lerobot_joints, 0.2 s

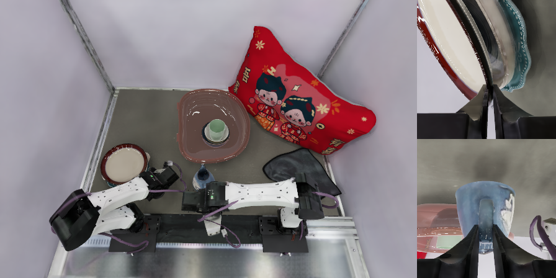R joints 87 96 78 -68 18 -107, 102 14 145, 28 5 -96, -23 97 -2, 15. L joints -46 65 25 -46 -51 7, 173 322 72, 57 52 -64, -51 -39 -77, 5. Camera -141 22 977, 50 -1 -87, 1 -100 2
{"right_j1.pos": 87.2, "right_j2.pos": 96.3, "right_j3.pos": 78.2, "right_j4.pos": -68.4, "right_j5.pos": 17.8, "right_j6.pos": -107.2, "right_grip.pos": 17, "left_j1.pos": -45.5, "left_j2.pos": 64.6, "left_j3.pos": 24.6, "left_j4.pos": -46.1, "left_j5.pos": -50.7, "left_j6.pos": 7.4, "left_grip.pos": 6}

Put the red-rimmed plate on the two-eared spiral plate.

{"right_j1.pos": 87.3, "right_j2.pos": 96.4, "right_j3.pos": 78.3, "right_j4.pos": -68.1, "right_j5.pos": 18.2, "right_j6.pos": -107.0, "right_grip.pos": 0, "left_j1.pos": -45.5, "left_j2.pos": 64.6, "left_j3.pos": 24.6, "left_j4.pos": -46.1, "left_j5.pos": -50.7, "left_j6.pos": 7.2, "left_grip.pos": 0}
